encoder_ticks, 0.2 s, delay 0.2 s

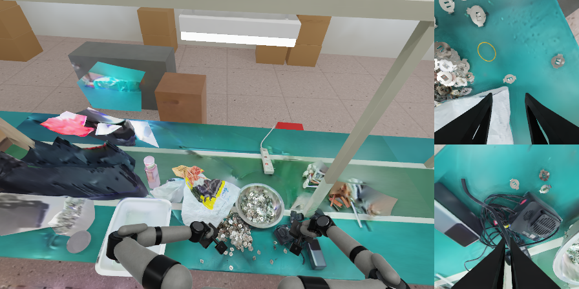R joints -58 75 -73 -100 -45 -33 -45, 373 -334 116, 11 -5 -99, 47 88 1, 6. L joints -54 51 -85 -117 -28 26 -62, 335 99 57, 1 0 -100, -79 62 -1, 41. Camera -82 54 1170, 70 3 -71, 7 -100 3
1385,2901,1221,910,1538,1673,1531,6,1432,2626,1084,712,1732,2347,1348,41

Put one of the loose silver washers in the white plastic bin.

1385,2901,1221,910,1538,1673,1531,7,1445,2617,1082,726,1725,2347,1358,41
